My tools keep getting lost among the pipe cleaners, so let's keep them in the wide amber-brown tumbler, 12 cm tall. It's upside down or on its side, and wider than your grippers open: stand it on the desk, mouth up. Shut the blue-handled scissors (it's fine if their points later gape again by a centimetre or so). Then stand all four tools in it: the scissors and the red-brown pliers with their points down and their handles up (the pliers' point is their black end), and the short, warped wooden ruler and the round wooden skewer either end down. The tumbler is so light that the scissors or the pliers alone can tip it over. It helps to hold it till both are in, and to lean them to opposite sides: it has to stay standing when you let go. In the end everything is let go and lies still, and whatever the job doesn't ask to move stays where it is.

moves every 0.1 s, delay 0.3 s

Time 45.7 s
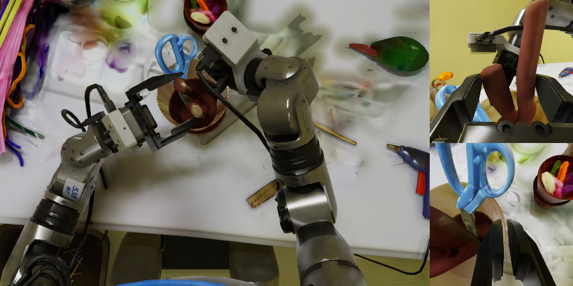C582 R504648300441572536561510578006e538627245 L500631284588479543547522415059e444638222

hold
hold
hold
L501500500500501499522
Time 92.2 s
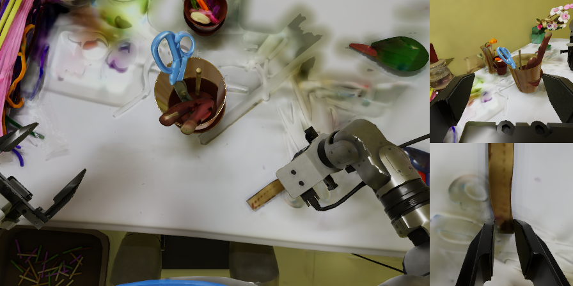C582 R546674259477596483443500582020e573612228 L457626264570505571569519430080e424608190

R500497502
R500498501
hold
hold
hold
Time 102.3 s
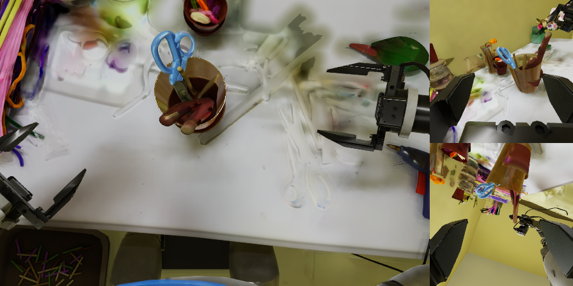C582 R544630281410537521492535407081e575598234 L457626264570505571569519430080e424608190

hold
hold
hold
hold
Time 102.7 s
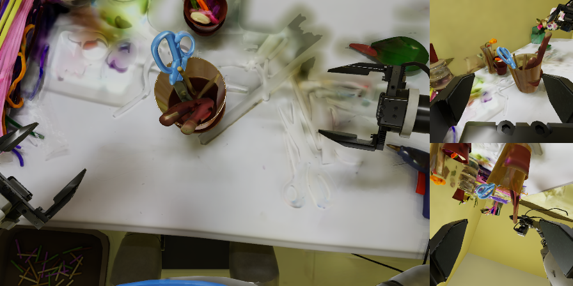C582 R545630281410537522492535407081e575598234 L457626264570505571569519430080e424608190

hold
hold
hold
hold
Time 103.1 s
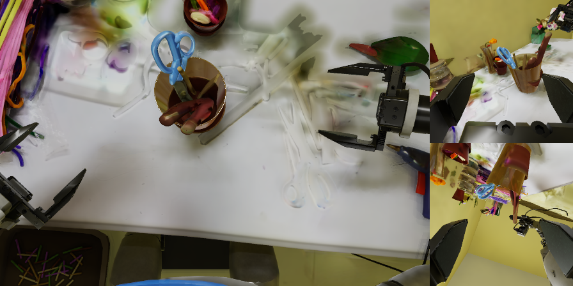C582 R545630281410537522492535407081e575598234 L457626264570505571569519430080e424608190

hold
hold
hold
hold
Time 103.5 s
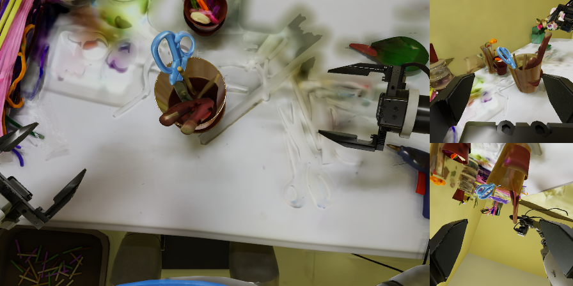C582 R545630281410537522492535407081e575598234 L457626264570505571569519430080e424608190

done
